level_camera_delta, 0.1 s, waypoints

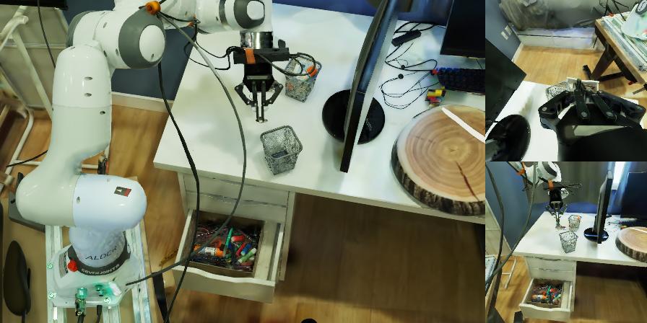R 47 1264 996, 5 70 -71, -100 6 -1, 9. Camera 1476, 0 83 56, 100 0 0

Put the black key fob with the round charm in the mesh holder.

R540510490491496503491
